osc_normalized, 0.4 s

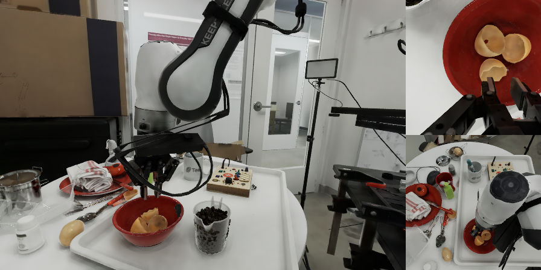R 645 124 99, 12 -3 -99, 60 80 5, 21. Camera 350 484 336, 39 -90 -19, -91 -41 2

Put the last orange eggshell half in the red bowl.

[0.498, -0.295, -0.002, -0.087, -0.159, 0.699, 0.47]
